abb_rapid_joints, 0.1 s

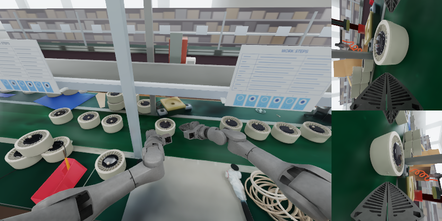R joints -42 -29 -38 -63 -47 16 14, 595 -89 45, 74 49 -46, 45 16 88, 0. L joints 49 18 58 -92 46 64 -12, 534 102 53, 88 11 -46, -44 -16 -88, 0. Base. Camera -116 24 649, 84 -1 -55, 0 -100 1
T_ROB_R: MoveAbsJ [-41.7,-29.4,-38.4,-63.5,-47.3,15.9,14.3], vmax, fine, tool0;
T_ROB_R: g_MoveTo 0.0;
T_ROB_L: MoveAbsJ [48.6,18.2,58.4,-91.6,46.1,63.8,-11.9], vmax, fine, tool0;
T_ROB_L: g_MoveTo 0.0;
Set_base [0.0,0.0,0.0];

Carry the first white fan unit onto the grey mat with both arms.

T_ROB_R: MoveAbsJ [-35.8,-24.1,-41.0,-52.6,-48.8,17.5,11.5], vmax, fine, tool0;
T_ROB_L: MoveAbsJ [47.4,15.2,55.5,-84.1,45.3,58.3,-10.1], vmax, fine, tool0;
